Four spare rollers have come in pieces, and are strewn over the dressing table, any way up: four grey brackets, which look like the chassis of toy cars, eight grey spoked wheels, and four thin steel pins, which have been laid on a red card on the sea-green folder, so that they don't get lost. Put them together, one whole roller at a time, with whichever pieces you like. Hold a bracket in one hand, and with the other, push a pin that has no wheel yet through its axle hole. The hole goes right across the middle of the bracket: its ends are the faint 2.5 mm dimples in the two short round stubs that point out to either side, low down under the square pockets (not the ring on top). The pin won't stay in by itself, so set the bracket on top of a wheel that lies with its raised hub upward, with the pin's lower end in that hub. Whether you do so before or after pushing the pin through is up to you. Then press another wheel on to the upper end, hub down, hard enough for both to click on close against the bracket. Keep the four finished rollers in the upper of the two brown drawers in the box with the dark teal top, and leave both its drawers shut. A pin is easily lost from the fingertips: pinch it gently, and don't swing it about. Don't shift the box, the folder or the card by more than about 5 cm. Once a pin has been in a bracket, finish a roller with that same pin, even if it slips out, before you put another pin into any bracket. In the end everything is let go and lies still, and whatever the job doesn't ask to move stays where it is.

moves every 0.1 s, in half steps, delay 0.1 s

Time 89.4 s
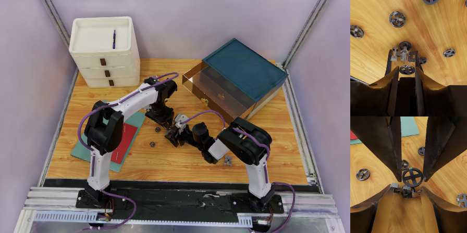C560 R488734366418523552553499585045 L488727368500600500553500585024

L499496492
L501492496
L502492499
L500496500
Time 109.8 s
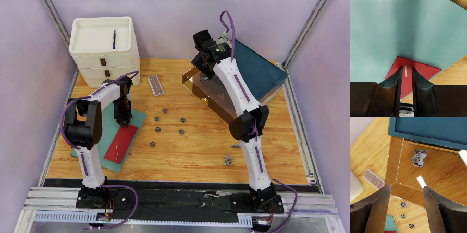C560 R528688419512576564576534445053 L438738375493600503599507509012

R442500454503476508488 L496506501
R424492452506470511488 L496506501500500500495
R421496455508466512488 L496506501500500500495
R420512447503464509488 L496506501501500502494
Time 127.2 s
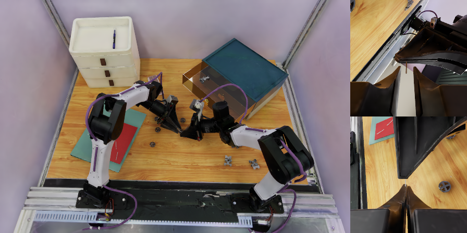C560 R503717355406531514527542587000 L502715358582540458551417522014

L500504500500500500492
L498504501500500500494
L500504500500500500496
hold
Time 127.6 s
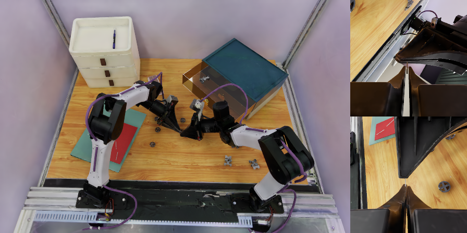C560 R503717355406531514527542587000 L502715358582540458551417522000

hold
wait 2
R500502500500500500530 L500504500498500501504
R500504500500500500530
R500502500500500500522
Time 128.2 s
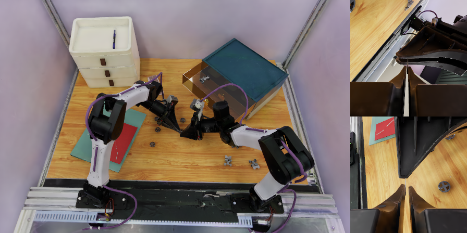C560 R503717355406531514527542587029 L502715358582540458551417522000

hold
hold
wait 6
L479488512
L457478521
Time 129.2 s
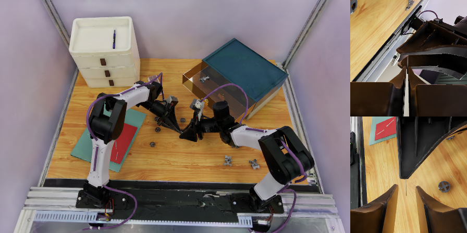C560 R503717355406531514527542587030 L502715358582540458552418523000

R509504497499498492532 L448478520502490512500
R518506492499496484532 L444482515502482525500
R527508486500494475523 L449488499502474535500
R533504484503492472500 L457484492507472544500
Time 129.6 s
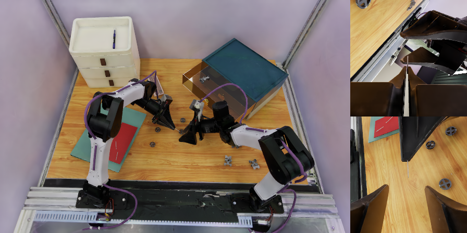C560 R504719354408536512528543586061 L495716359581543461556423531000

R538502483504492469500 L461480499512470547500
R543506479503490465500 L461484509513466549500
R548512475500490462500 L458494512509464552500
R553514471498488458500 L453502512506460553500
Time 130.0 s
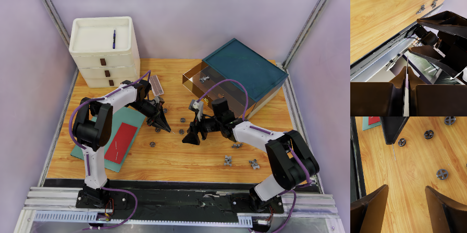C560 R508718353413548510530537588061 L491713356575559471566434537000

R560516466500488456500 L451504513506460555500
R565516463498486452500 L451502511508460554500
R570514459499484448500 L449500511508460554500
R574514457497484444500 L450500509508460554500
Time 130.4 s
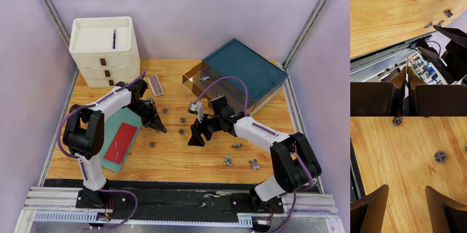C560 R515720350424564506533531589061 L486713356564574481572450549000

R577514454497482442500 L449502505506460555500
R578514450497482442500 L446502502504460556500
R577514446496480440500 L447502495503460556500
R577512446496480440500 L446502491503462556500
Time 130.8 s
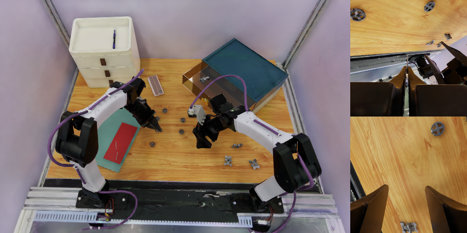C560 R524722347442582503536522591061 L481713357549587491572466561000

R580508449496480440500 L444500490503460556500
R580508451496480440500 L442498491503460558500
R583508452494480441500 L445496494505464551500
R583508452494480439500 L451494498505470545500
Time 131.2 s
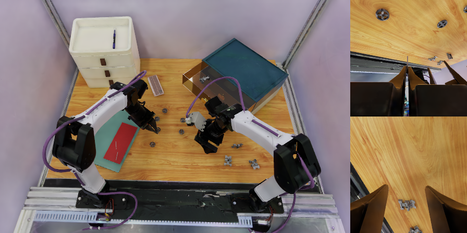C560 R532724342465594499534513593061 L476715355530595494567484572000

R582510455494480439500 L454488503509474537500
R582514455493480437500 L458484506510476535500
R564512465492484452500 L467480507512482528500
R562514466493486454500 L469478509513484525500
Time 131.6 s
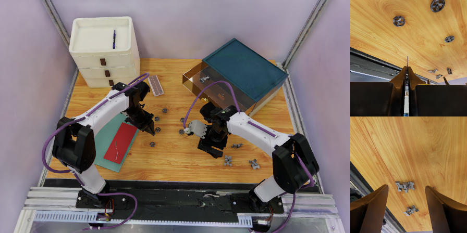C560 R541726338488599498529505595061 L473716354518598494561494579000

R558514467491488456500 L471478508512486523500
R558516465491488456500 L471478508512488523500
R550514466489490463500 L474476509514490521500
R549516464488492466500 L475476508513492519500
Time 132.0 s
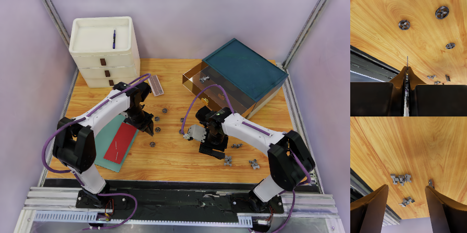C560 R544727338501600500526499597061 L471716353511599495558497582000

R546518463487492469500 L475478508513492519500
R546520461487492469500 L475478508512492517500
R545520459487494469500 L475480508512492517500
R544518462487494469500 L475480508512492517500
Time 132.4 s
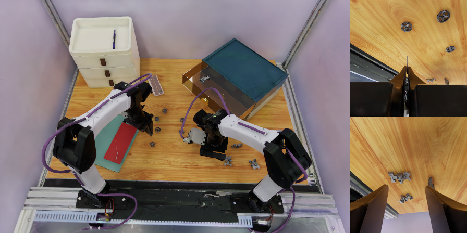C560 R546730337509600500523498597061 L470715353508600495555500583000

R545518463487496469500 L475480508512492517500
R541514465488496472500 L478478510512494517500
R537510466488498477500 L480478509513496514500
R531504468489498481500 L480480509513498513500
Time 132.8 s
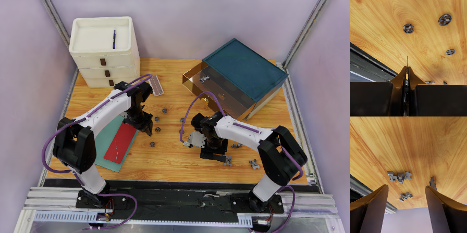C560 R548732336516599499522497598061 L470715353505600495554501584000

R530502471488498483500 L480482509513498513500
R530502471488498485500 L480482509512498511500
R527502469488498485500 L484482508511498509500
R526500472489498487500 L487484506511500507500
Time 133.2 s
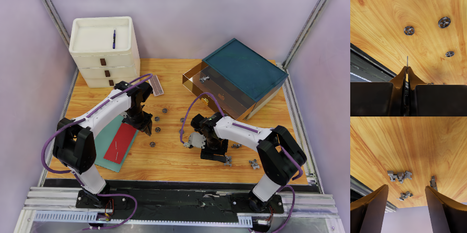C560 R549732336518598499522497598061 L468714354502600498553500585000

R521500476492498488500 L491490505506500504500
R514498487494500494500 L495498504
R506498494 L499504503
L500506500
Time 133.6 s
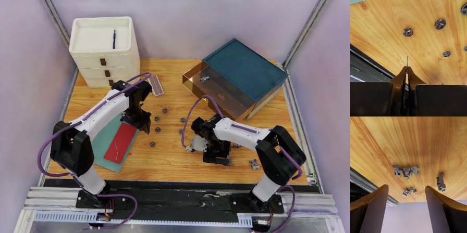C560 R552732332523597495521501598061 L467712354500600502553498585000

L500506500
R497500503 L502506499
R497500503 L502506499
R497500503 L502506499
R497500503 L500506500
R497500503 L500506500
R497500503 L502506499
R497500503 L502506499
R497500503 L502506499
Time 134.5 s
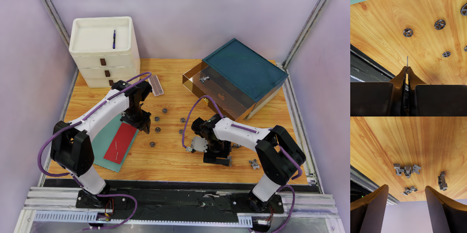C560 R552732332524597494521501598061 L467712354500600501553499585000

R497500503
R497500503
R497500503
R497500503
R499516503503498501500
R499528503503496501500
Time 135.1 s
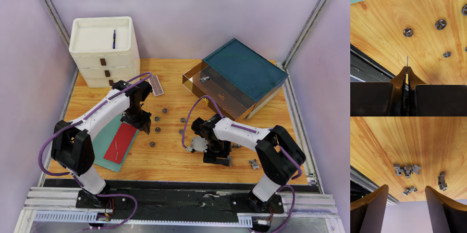C560 R552732333523597495521500598061 L467713354500600501553499585000

R500532500
R505536496
R505532496
R503530497
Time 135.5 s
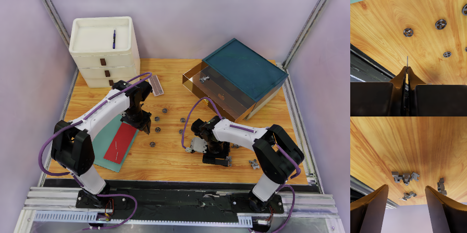C560 R551736333522597496521500598061 L467713354500600500553499585000

R502528495
R504526494
R504526494
R504526494
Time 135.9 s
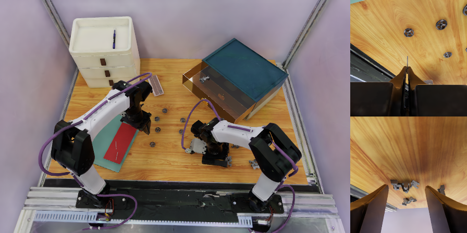C560 R551739333522597496521499598061 L467713354500600500553500585000

R504520494
R506514494
R506508492
R506508492
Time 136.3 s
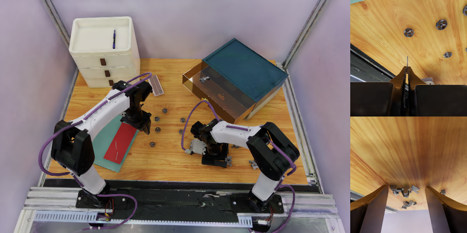C560 R551741333522597496521499598061 L467713354500600500553500585000

R506508492
R506508492
R506508492
R506508492
R506508492
R506508492
R506508492
R506508492
R506508492
R506508492497496497494
R506508492497496497494
R506508492497496499488
R506508494497496499488
R506508494497498499488
